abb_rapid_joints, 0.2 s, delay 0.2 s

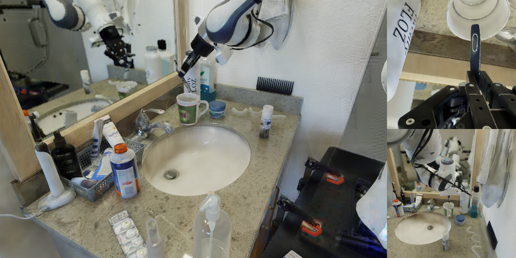R joints -54 34 44 -115 -9 171 -37, 723 -112 201, 56 18 -81, -37 93 -5, 13. Camera 97 570 502, 55 -66 -51, -77 -64 -1
MoveAbsJ [-54.2,34.2,44.3,-114.9,-9.0,170.9,-37.4], vmax, fine, tool0;
g_MoveTo 12.7;

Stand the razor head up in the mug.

MoveAbsJ [-49.9,40.4,38.5,-115.5,-11.9,177.9,-37.9], vmax, fine, tool0;
g_MoveTo 0.5;
